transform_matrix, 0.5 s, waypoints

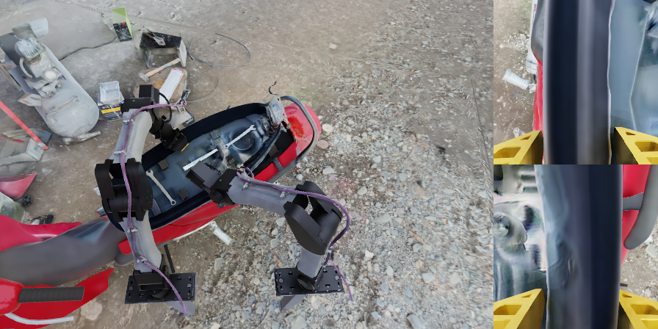R 287 42 704, 55 5 -83, -71 -51 -49, 40. L 446 178 767, 27 -36 -89, -79 -61 1, 43. Camera -171 -18 1530, 55 -4 -83, -5 -100 1
right matrix: 0.444 -0.707 0.551 0.287 -0.862 -0.505 0.046 0.042 0.246 -0.495 -0.833 0.704; gripper: 0.040
left matrix: 0.545 -0.794 0.268 0.446 -0.709 -0.607 -0.359 0.178 0.448 0.006 -0.894 0.767; gripper: 0.043

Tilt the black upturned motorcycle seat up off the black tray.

right matrix: 0.405 -0.668 0.624 0.300 -0.865 -0.501 0.025 0.030 0.296 -0.550 -0.781 0.745; gripper: 0.000
left matrix: 0.491 -0.799 0.348 0.454 -0.687 -0.600 -0.410 0.166 0.536 -0.037 -0.843 0.804; gripper: 0.000
